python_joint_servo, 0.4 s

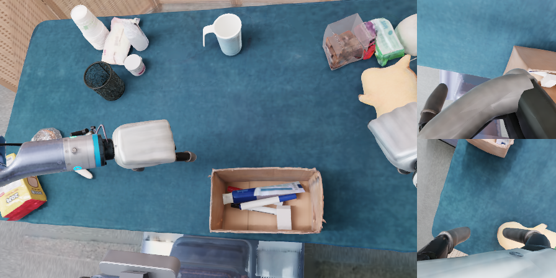R joints -22 -51 80 -114 -50 -10 -69, 333 -400 237, -9 -4 -99, 88 47 -10, 45, tips -14 93 121, -31 132 144, -34 76 91, -46 75 79, -60 76 58. L joints -72 -46 -11 -124 84 25 15, 283 30 238, -17 -5 -98, 26 -97 0, 97, tips 7 72 135, 17 160 137, 25 79 87, 42 76 78, 55 79 64. Camera 161 -191 859, 27 21 -94, 11 -98 -18
right.servo_j([-0.390, -0.889, 1.399, -1.996, -0.871, -0.182, -1.198])
right.gripper.move(0.045)
right.move_thumb(-0.014, 0.093, 0.121)
right.move_index(-0.031, 0.132, 0.144)
right.move_middle(-0.034, 0.076, 0.091)
right.move_ring(-0.046, 0.075, 0.079)
right.move_little(-0.060, 0.076, 0.058)
left.servo_j([-1.260, -0.810, -0.194, -2.171, 1.458, 0.443, 0.262])
left.gripper.move(0.097)
left.move_thumb(0.007, 0.072, 0.135)
left.move_index(0.017, 0.160, 0.137)
left.move_middle(0.025, 0.079, 0.087)
left.move_ring(0.042, 0.076, 0.078)
left.move_little(0.055, 0.079, 0.064)

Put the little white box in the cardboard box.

finish()
